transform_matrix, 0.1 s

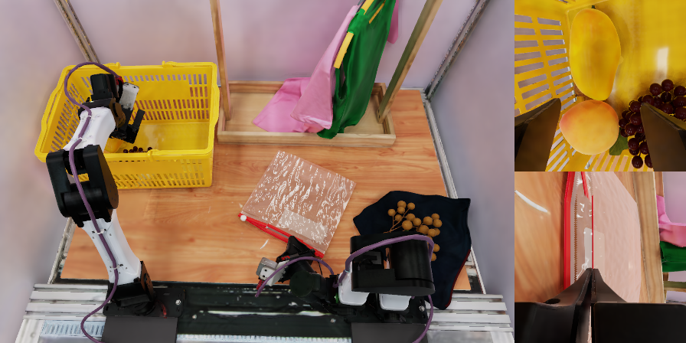R 164 -70 41, 82 49 -29, 44 -22 87, 1. L 465 457 110, 51 28 -81, -12 -91 -40, 83. Camera -167 0 971, 51 3 -86, 3 -100 -1
right matrix: -0.367 0.442 0.819 0.164 0.842 -0.216 0.494 -0.070 0.395 0.871 -0.293 0.041; gripper: 0.001
left matrix: 0.850 -0.119 0.512 0.465 -0.300 -0.911 0.285 0.457 0.432 -0.396 -0.810 0.110; gripper: 0.083

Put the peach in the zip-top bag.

right matrix: -0.304 0.566 0.766 0.169 0.790 -0.300 0.535 -0.074 0.533 0.768 -0.356 0.079; gripper: 0.000
left matrix: 0.863 -0.074 0.499 0.479 -0.251 -0.921 0.297 0.474 0.438 -0.382 -0.814 0.079
